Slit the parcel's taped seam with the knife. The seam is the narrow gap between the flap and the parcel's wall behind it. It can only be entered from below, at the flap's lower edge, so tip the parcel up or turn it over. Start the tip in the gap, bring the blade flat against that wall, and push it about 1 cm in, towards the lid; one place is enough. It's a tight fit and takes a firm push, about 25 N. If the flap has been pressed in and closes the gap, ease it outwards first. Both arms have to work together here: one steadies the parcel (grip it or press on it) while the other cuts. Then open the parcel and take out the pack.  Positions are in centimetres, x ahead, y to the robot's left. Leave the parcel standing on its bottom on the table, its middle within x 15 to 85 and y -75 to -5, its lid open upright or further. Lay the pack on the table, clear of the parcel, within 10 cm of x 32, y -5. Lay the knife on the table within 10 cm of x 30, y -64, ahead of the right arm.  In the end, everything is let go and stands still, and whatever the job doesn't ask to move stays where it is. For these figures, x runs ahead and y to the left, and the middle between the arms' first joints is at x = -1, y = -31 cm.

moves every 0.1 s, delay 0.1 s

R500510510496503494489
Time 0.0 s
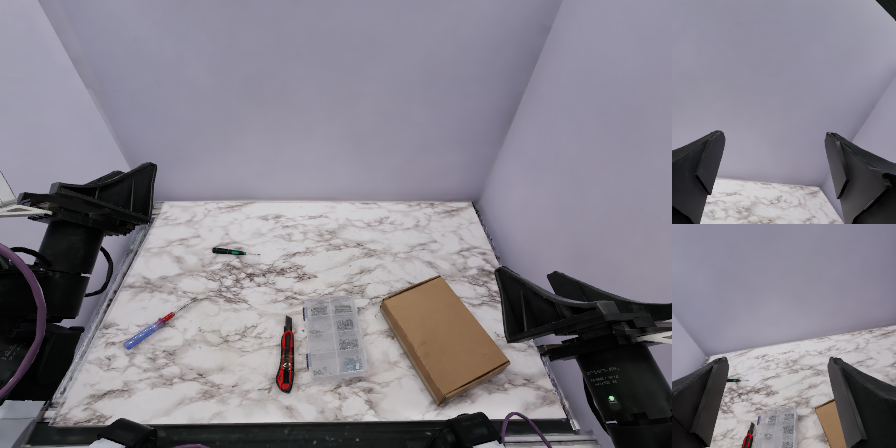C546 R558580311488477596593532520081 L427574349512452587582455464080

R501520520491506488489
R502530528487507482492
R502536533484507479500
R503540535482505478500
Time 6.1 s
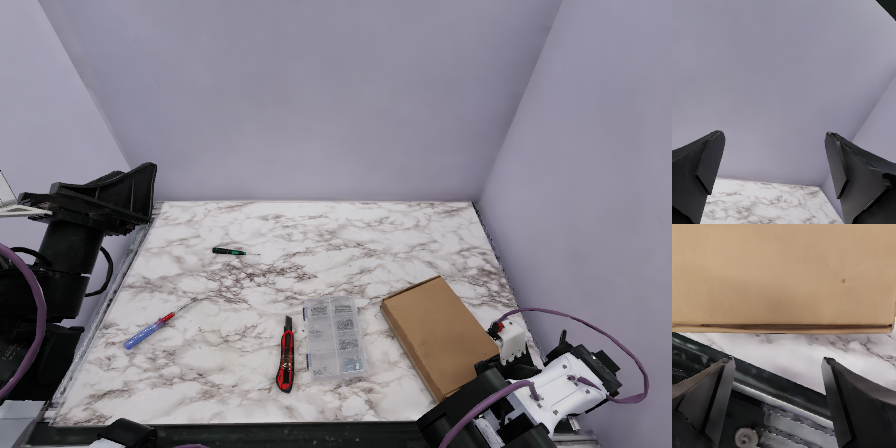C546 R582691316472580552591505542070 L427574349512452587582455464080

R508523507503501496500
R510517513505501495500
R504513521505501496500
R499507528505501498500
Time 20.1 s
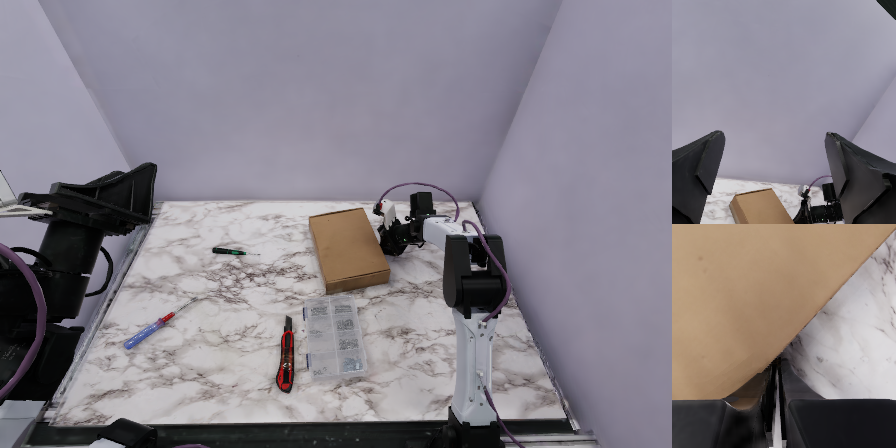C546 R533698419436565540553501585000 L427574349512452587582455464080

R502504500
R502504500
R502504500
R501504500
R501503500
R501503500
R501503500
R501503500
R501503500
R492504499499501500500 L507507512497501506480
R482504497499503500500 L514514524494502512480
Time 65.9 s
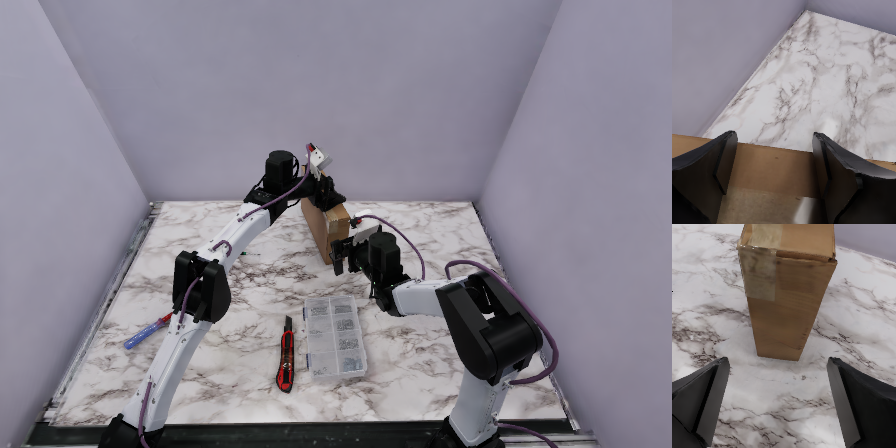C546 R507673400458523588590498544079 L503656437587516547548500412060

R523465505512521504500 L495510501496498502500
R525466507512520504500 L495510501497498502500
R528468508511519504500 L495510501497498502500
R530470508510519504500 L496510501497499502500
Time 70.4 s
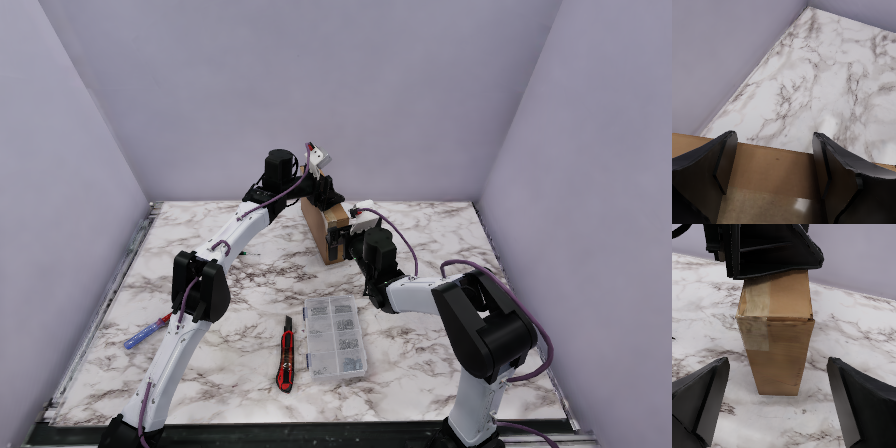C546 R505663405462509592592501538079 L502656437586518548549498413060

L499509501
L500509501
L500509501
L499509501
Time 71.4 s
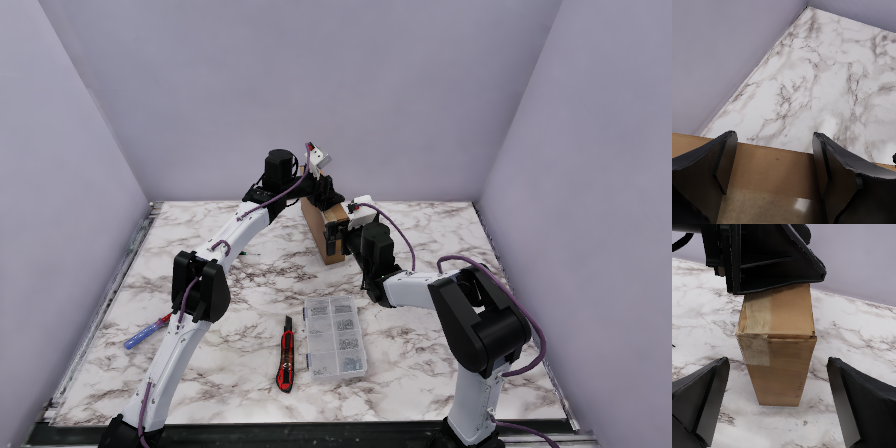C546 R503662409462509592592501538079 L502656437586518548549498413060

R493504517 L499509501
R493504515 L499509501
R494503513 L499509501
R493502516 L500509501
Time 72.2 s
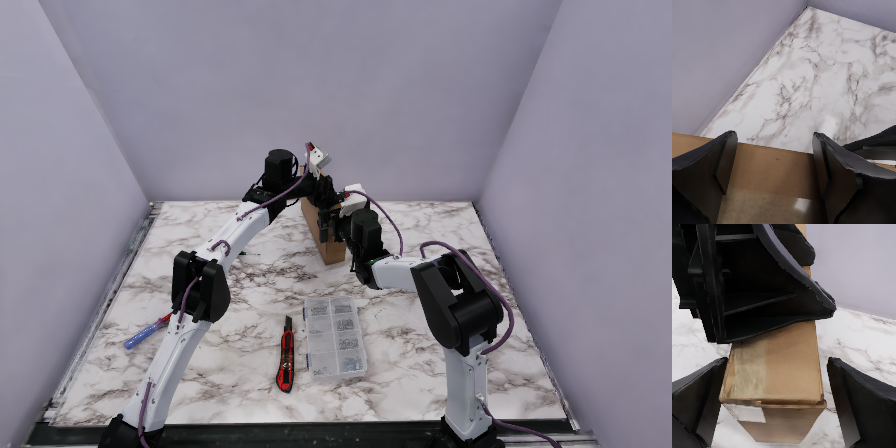C546 R499664420462509592592501538079 L502656437586518548549498413060

R496502508 L499509501
R496503507 L500509501
R496503507 L499509501
R497503506 L500509501
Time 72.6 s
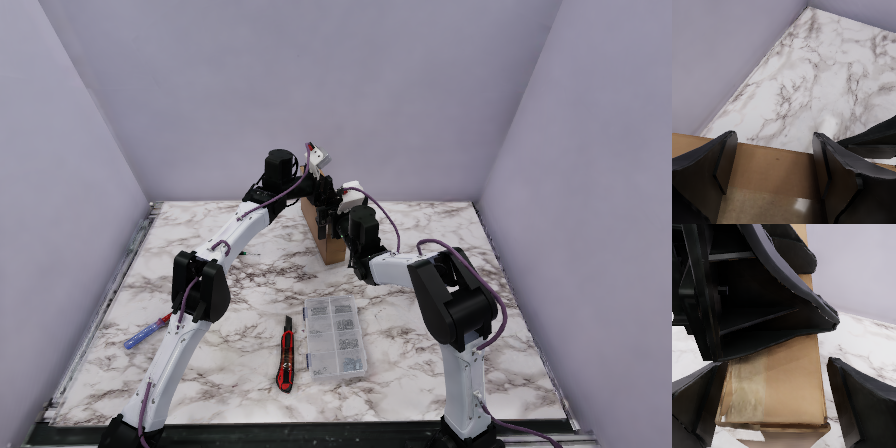C546 R498664423462509592592501538079 L502656437586518548549498413060

R498502503 L499509501
R499502501 L499509501
R499501500499499500460 L499509501
R499500500500499500460 L500509501
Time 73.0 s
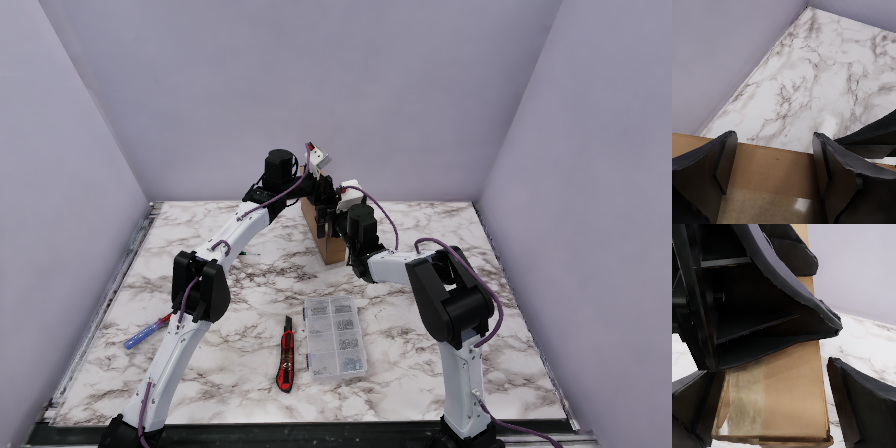C546 R497664424462509592592501538074 L502656437586518548549498413060

R499501500500500500460 L500509501
R498500499500499500460 L500509500
R498500499500499500460 L500509500
R499500499500500500460 L500509500
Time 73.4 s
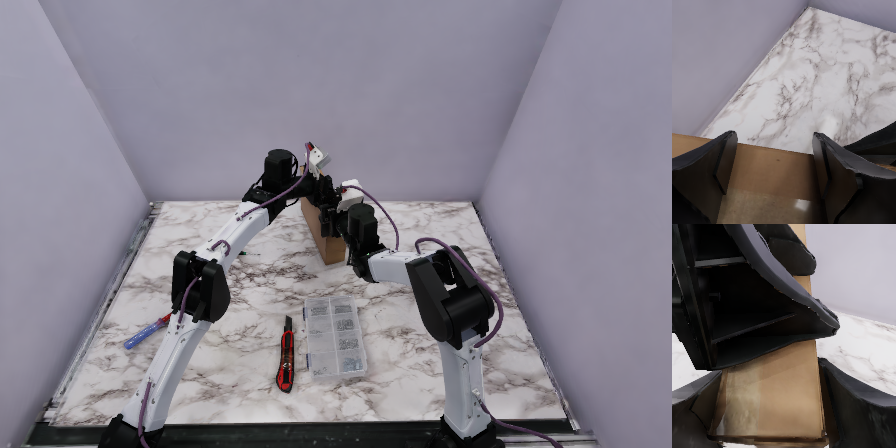C546 R497664424462510592592501538059 L502656438586518548549499413060

L500509500
L500509500
L500509500
L500509500
L500509500
L500509500
L500509500
L500509500
L500509500
L500509500
L500509500
L500509500
L500509500
L495500497500499500500
L490492495501498499500
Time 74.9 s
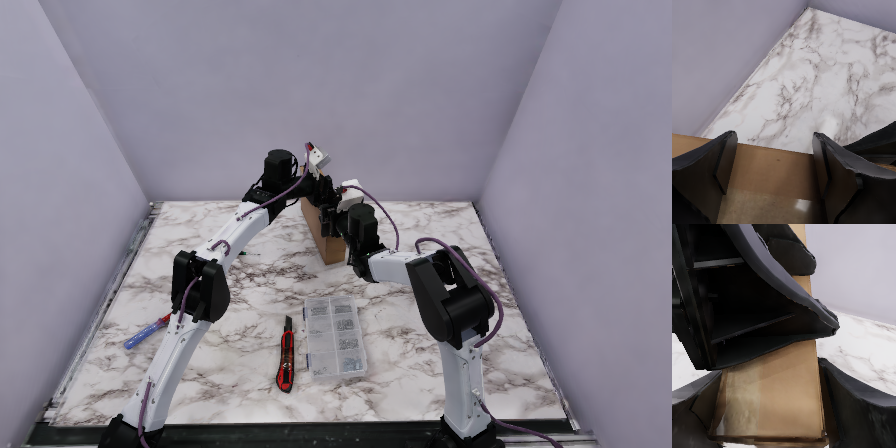C546 R497664424462510592592501538059 L502656438586517548549499413060

L486482492502496497500
L482474490502496497500
L473470487501495497500
L466465484501495498500
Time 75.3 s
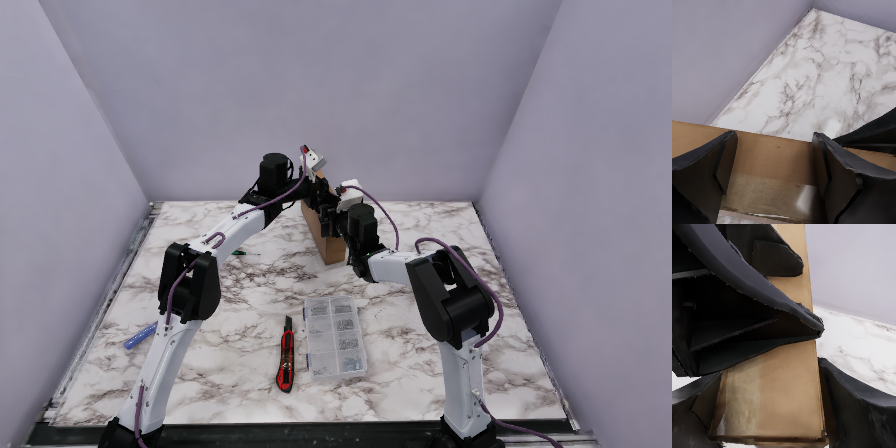C546 R497664424462510592592501538059 L499656436585516551552500414060

L459460481501495499500
L468460485503497499500
L474453480505496499500
L481444472508495498500
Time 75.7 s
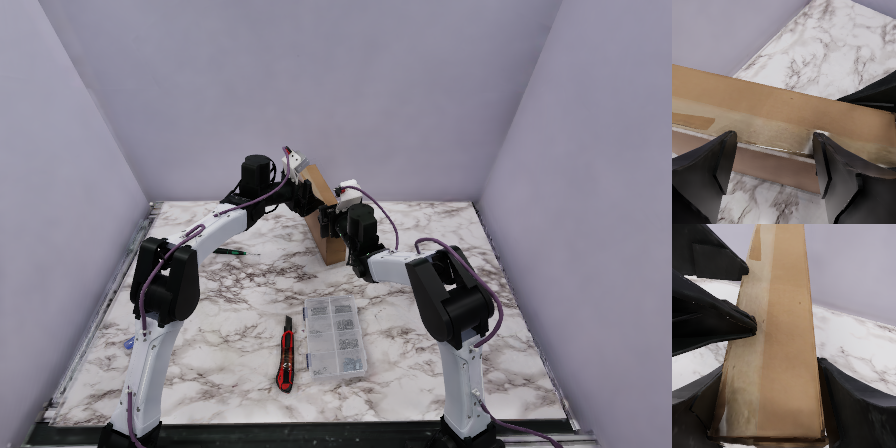C546 R497664424461510591592500540058 L485658432580523556558492419060

L482436463510494499500
L494415473519497496500
L506388488528501492500
L514380499533504490500
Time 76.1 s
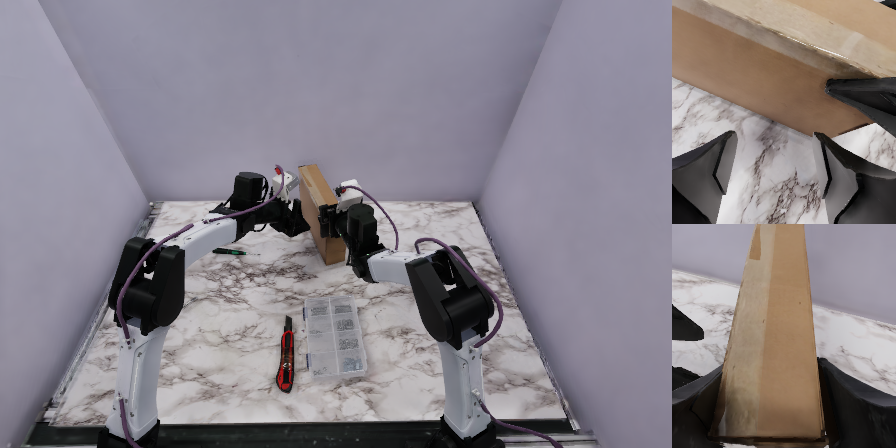C546 R497664424461510592592501539058 L477671422571541557567483428060

L517390500531505490500
L517398500530506491500
L518399500529506491500
L516400500529506490500
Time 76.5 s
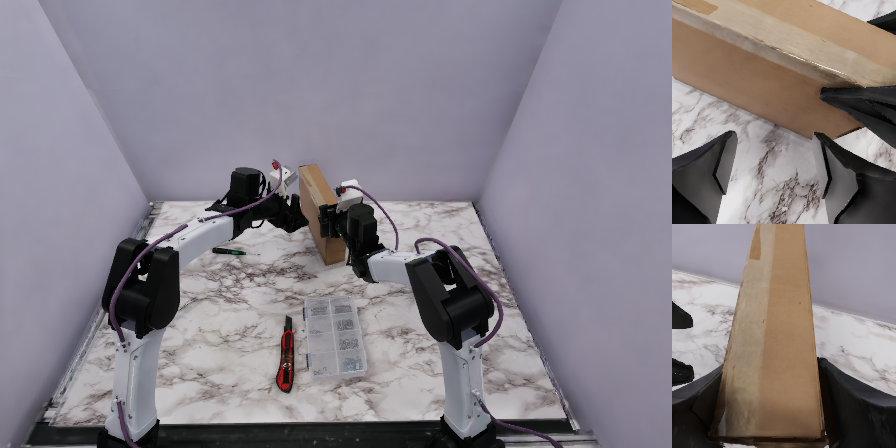C546 R497664424461510592592501539058 L476666422571539559568485428060

L514406502528505491500
L513419502525505492500
L503437490519501495500
L491460479512497497500
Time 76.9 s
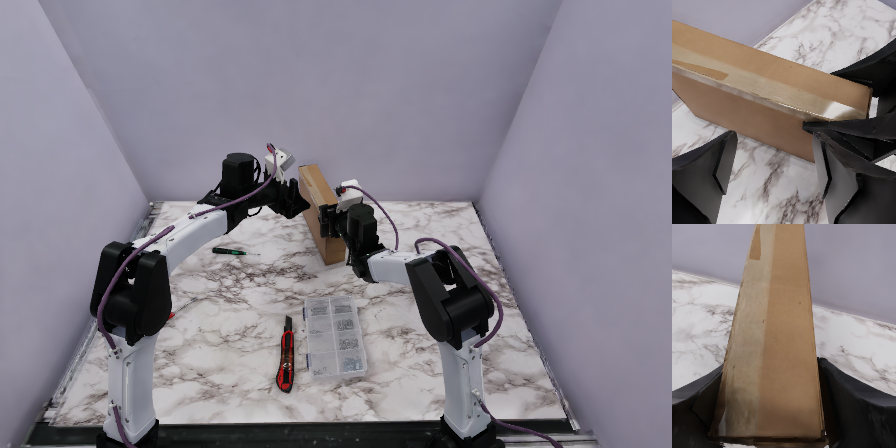C546 R497664424462510592592501539058 L479645422575524562565495424060

L478481470505492500500
L472499467501489501500
L471509469499487502500
L471515470498486502500
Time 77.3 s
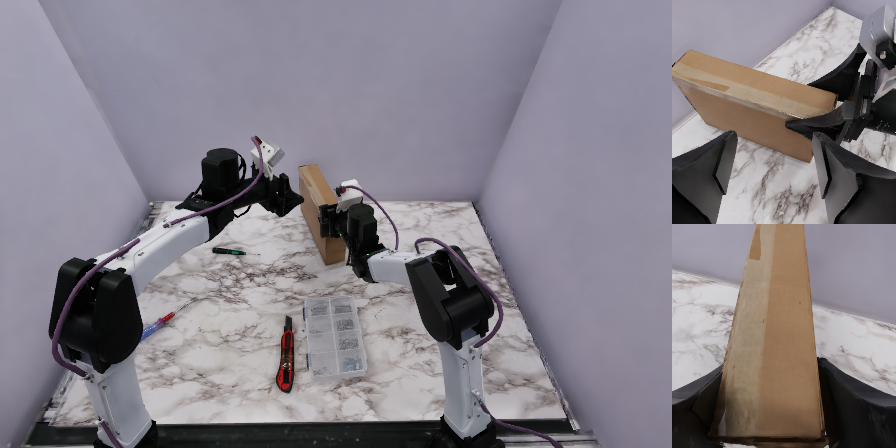C546 R497664424462510592592501539058 L474636411573520566567498426060

L475521470497486502500
L478525469496485502500
L481528469496485502500
L485534470494484501500
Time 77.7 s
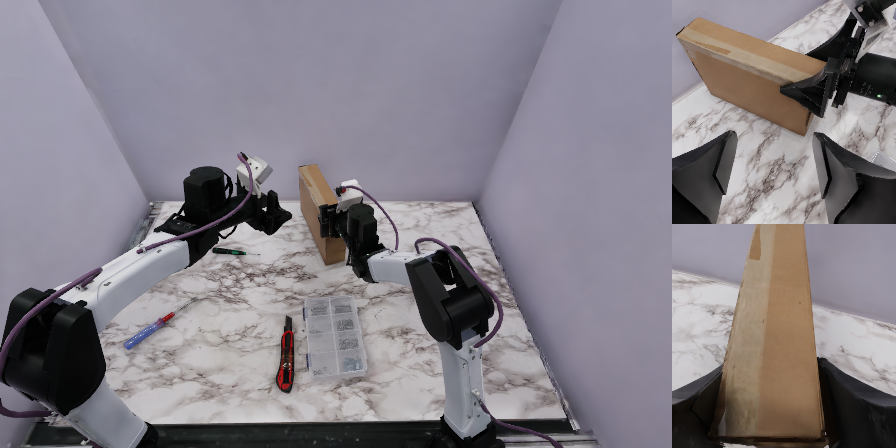C546 R497664424462510592592501539058 L468638398566524572574499433060

L488538472494483501500
L490541473493483501500
L493543474493483501500
L494544475493482500500
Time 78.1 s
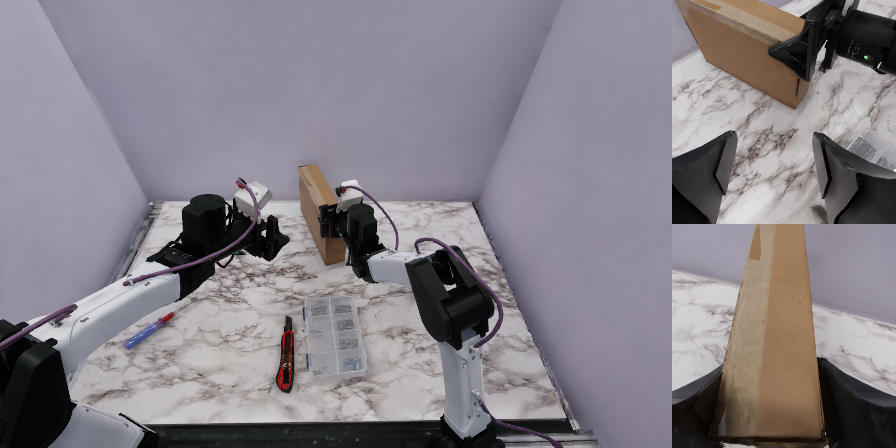C546 R497664424462510592592501539058 L467646383557530576580497441060

L496544476493482500500
L494534487495484500500
L495533487496484500500
L496534486496483500500
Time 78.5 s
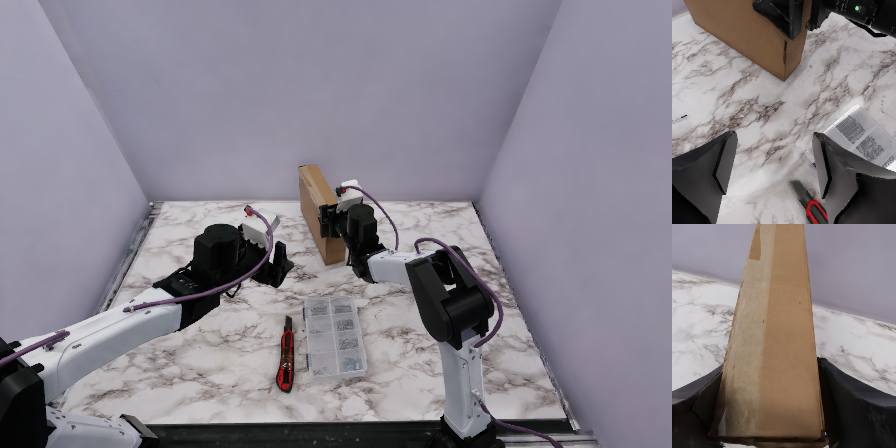C546 R497664424462510592592501539058 L469654375552534578584496446060

L498541478495483501500
L498534484496486501500
L496533485497485501500
L496532483498483500500
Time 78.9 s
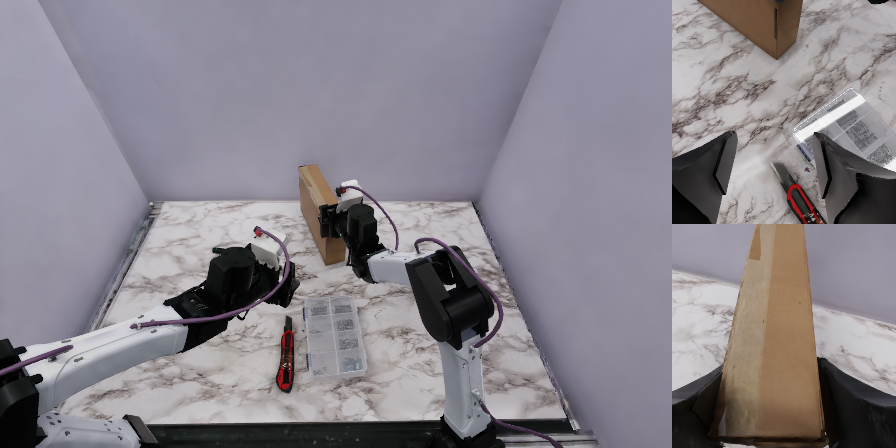C546 R497664424462510592592501539058 L473661367546539580588496452060

L498538475498482501500
L499539468499482502500
L494537469501481502500
L489534473503480501500
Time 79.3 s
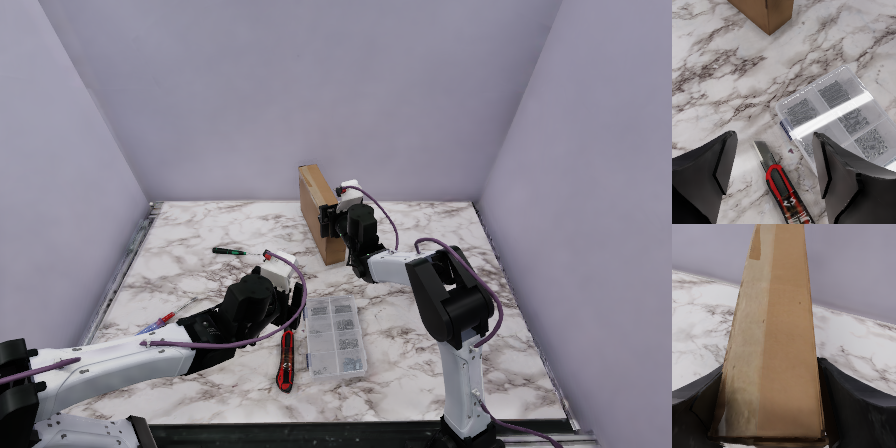C546 R497664424462510592592501539058 L477670355538541583591497459060

L486527484503481501500
L483522488505482500500
L482519490505483500500
L481522487505485501500
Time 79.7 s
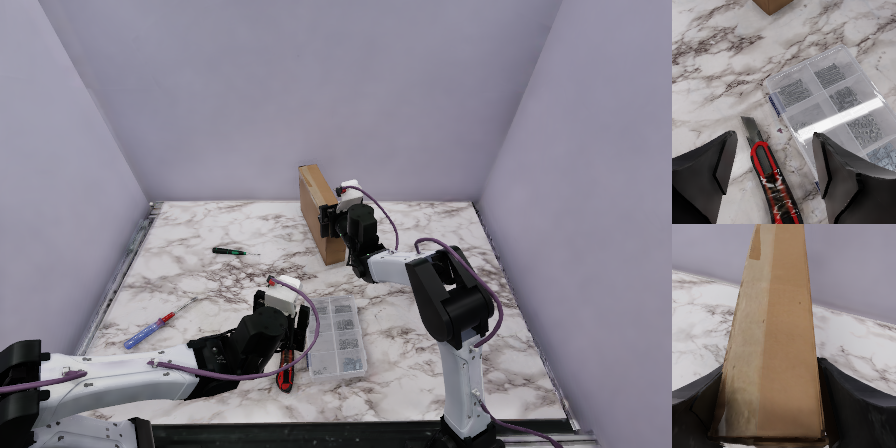C546 R497664424462510592592501539058 L477673348531539587594498467060

L483521487504487502500
L483518492504488501500
L483516495504488501500
L483517496504489502500
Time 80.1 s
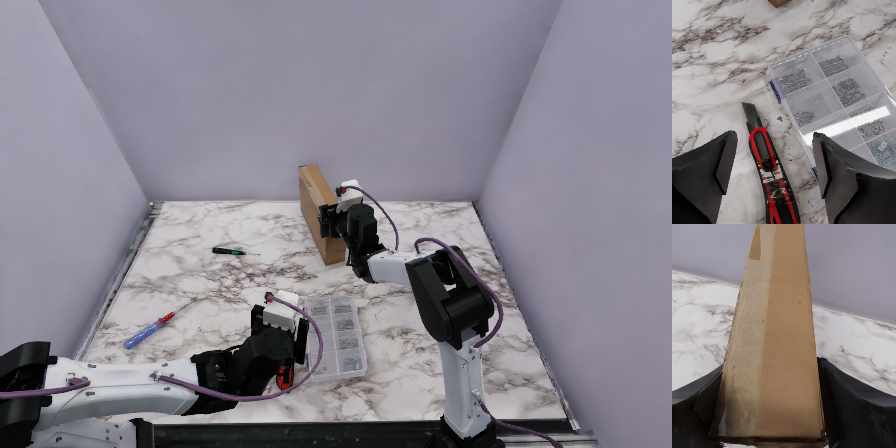C546 R497664424462510592592501539058 L477675343527536589596499471060

L483518495504490502500
L483518495503490503500
L483519495503490503500
L484518498502491503500
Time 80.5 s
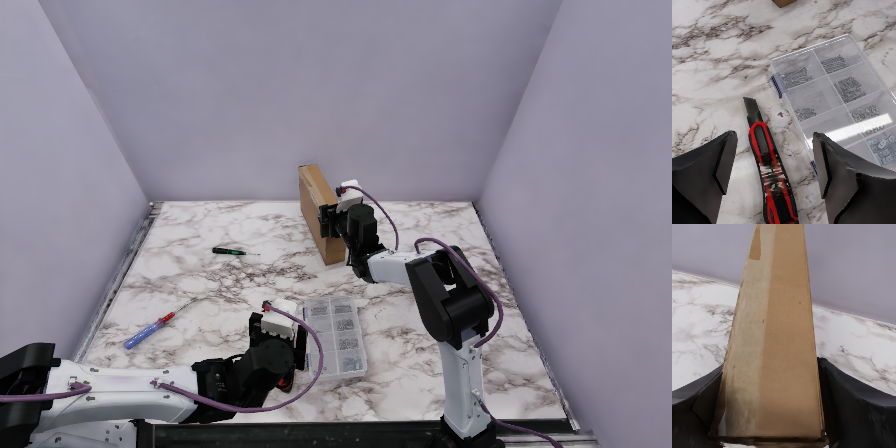C546 R497664424462510592592501539058 L477675340525533591597499474060

L483519501501491504500
L483519503501492504500
L483519503501493505500
L484519502501493505500
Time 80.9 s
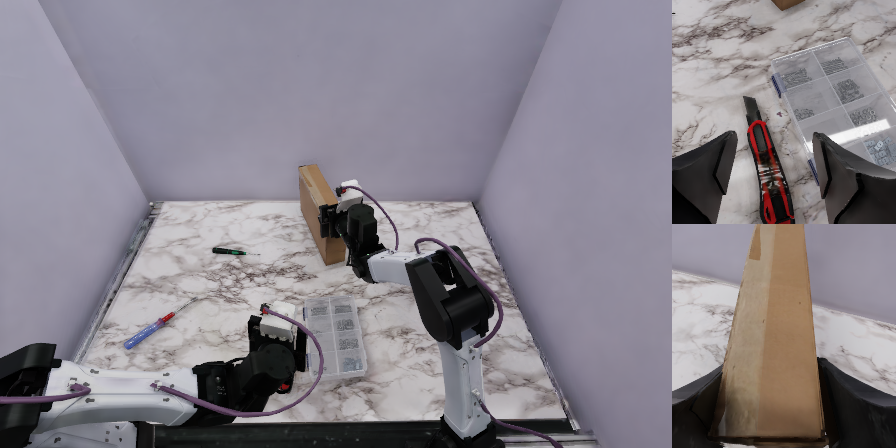C546 R497664424462510592592501539058 L477675340524532592597498476060

L484519502501493505500
L487517502500494505500
L492511502500496503500
L496504502
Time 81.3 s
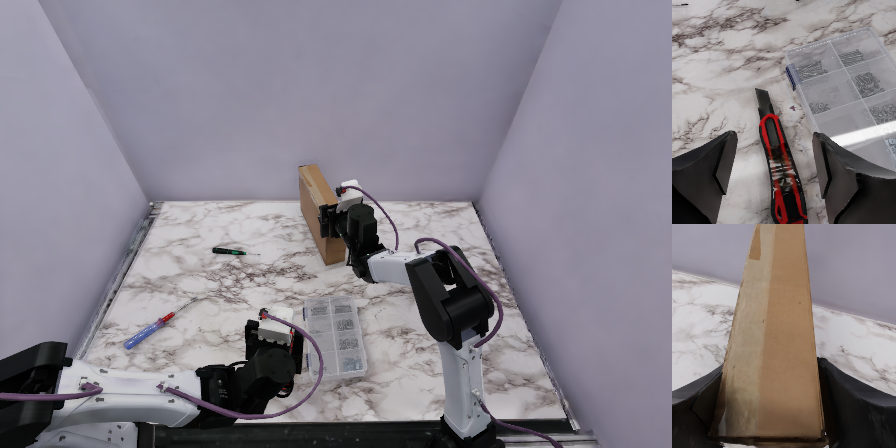C546 R497664424462510592592501539058 L473679340518532593598502480060

L498501501
hold
hold
hold
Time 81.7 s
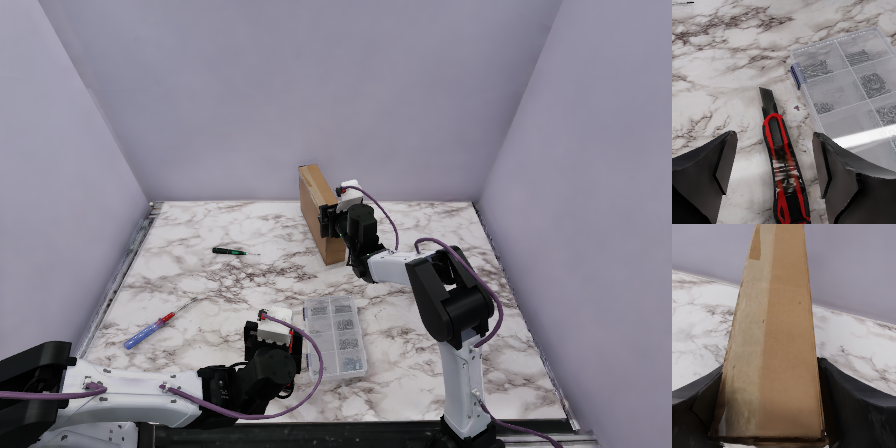C546 R497664424462510592592501539058 L472680340517532593598502482060

L502513507500499500500
L503527513501497500500
L503525512
L502527515501496499500
L506518517503496496500
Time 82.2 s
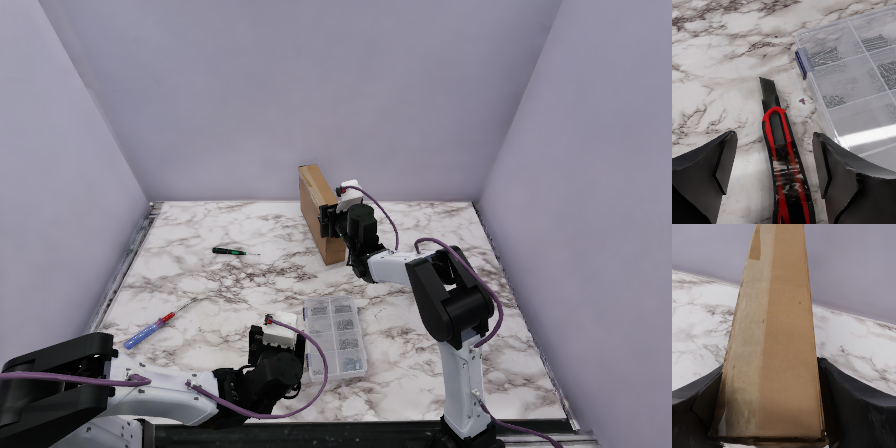C546 R497664424462510592592501539058 L472689342513534593599505484060

L507515516503497496500
L505517511502498498500
L505511507503499497500
L504508505502500497500
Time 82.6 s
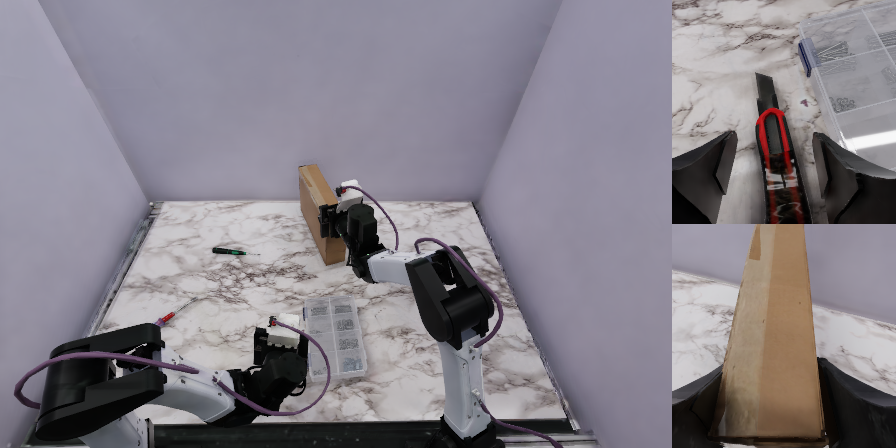C546 R497664424462510592592501539058 L474696346511532594599503487060

L501509503
L500507503
L501507503
L500509503
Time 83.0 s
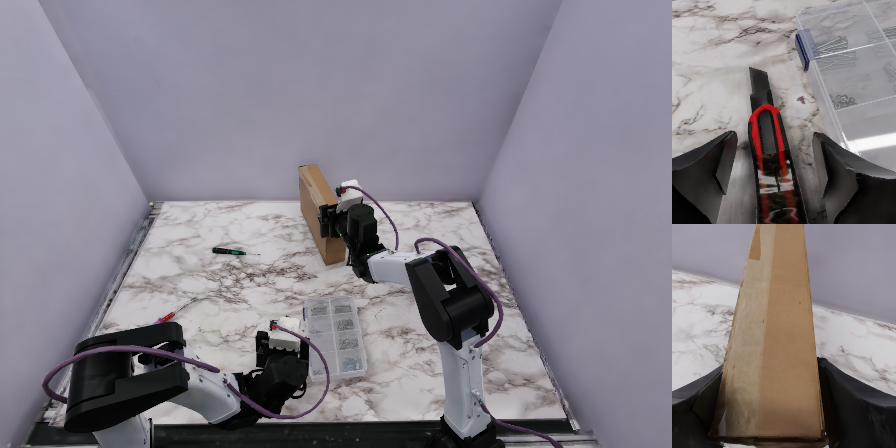C546 R497664424462510592592501539058 L474700346511532594599502488060

L500507503
L500505503
L500504503
L499504503
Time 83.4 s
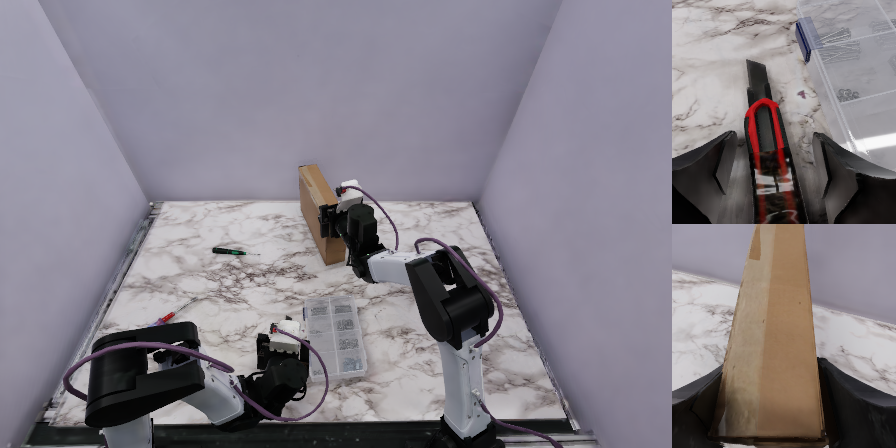C546 R497664424462510592592501539058 L474702346511531594599501488060

L499505502
L499505502
L499505501
L499505501499501503500
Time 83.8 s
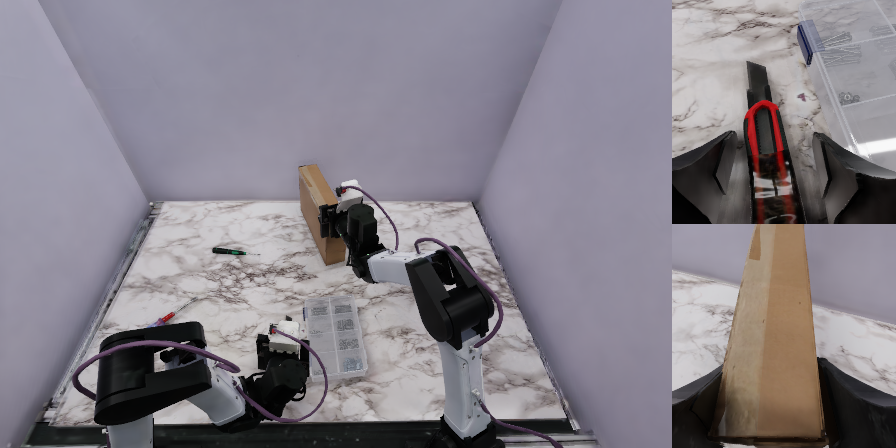C546 R497664424462510592592501539058 L474702347511529595599500489060

L499505500499502503500
L499505500499502503500
L499505500498502503500
L499505500498502503500
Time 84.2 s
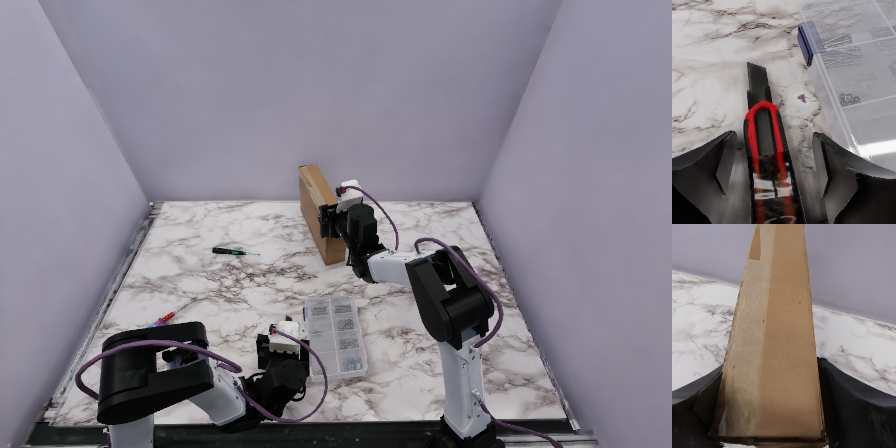C546 R497664424462510592592501539058 L474702347511529595599500489060

L499505500498502503500
L499505499498501503500
L499504499498501502500
L499504499
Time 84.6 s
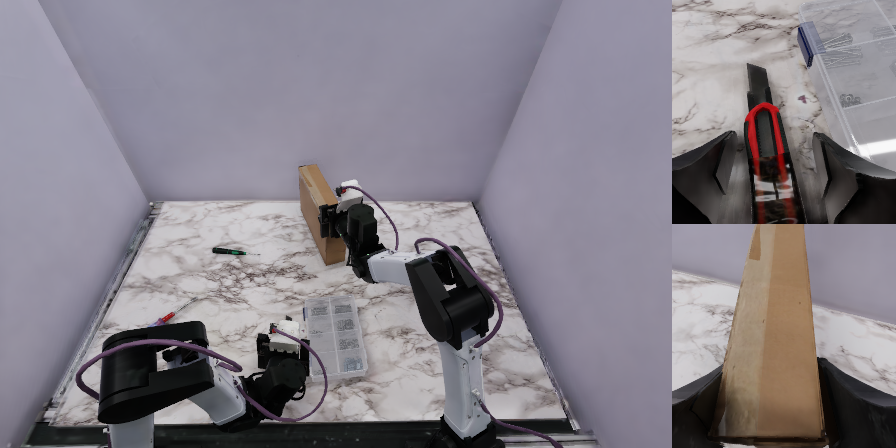C546 R497664424462510592592501539058 L474703347511529595599500489060

L498504499
L498504499
L499504499
L499503499
L499503499
L499503499
L499503499
L499503499
L499503499
L499503499
L499503499
L499503499
L499503499499500502460
L499503499499501502460
L499503499499501502460
L500503498499501502469
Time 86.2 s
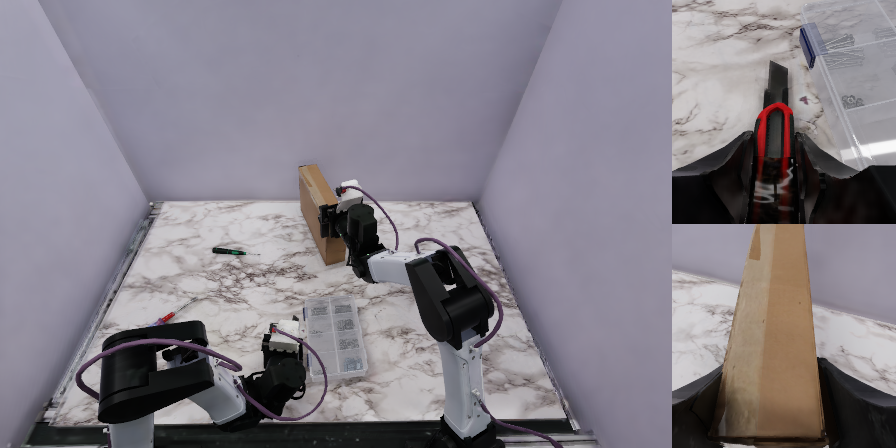C546 R497664424462510592592501539058 L474703347510529595599501489032

L500503498499501501469
L500503498499501501469
L500503498
L500503498
L499492498
L497480498
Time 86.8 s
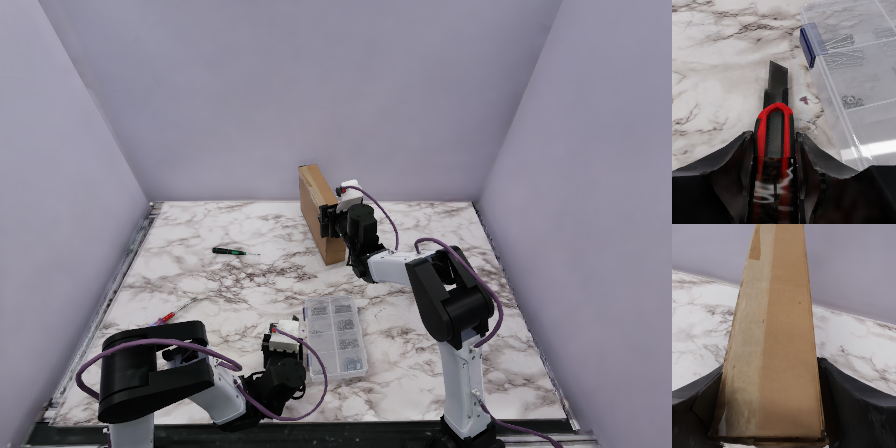C546 R497664424462510592592501539058 L474703347510529595599500489032

L496470498
L496461498
L487446503503499497490
L477435507505498495490
